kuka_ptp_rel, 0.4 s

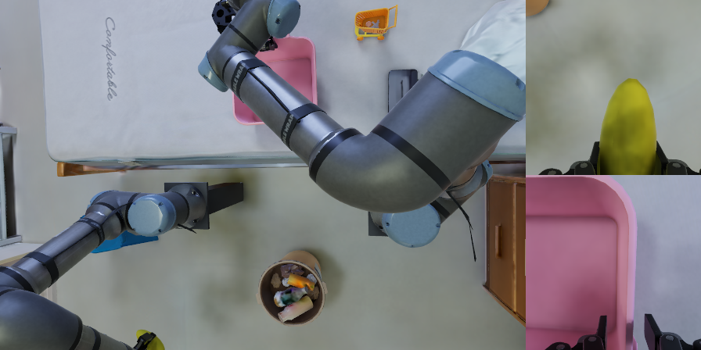R joints -43 -111 -93 -73 92 -46, 484 -2 646, -10 -7 -99, 99 5 -10, 36. L joints -273 -109 -119 -42 90 -64, -496 497 527, 0 0 -100, -87 49 1, 46. Camera 151 -197 1535, -4 25 -97, -2 -97 -25

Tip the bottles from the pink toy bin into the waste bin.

R: PTP_REL {A1 -0.01, A2 0.49, A3 1.95, A4 -2.44, A5 0.00, A6 -0.01}
L: GRIP(6.3)
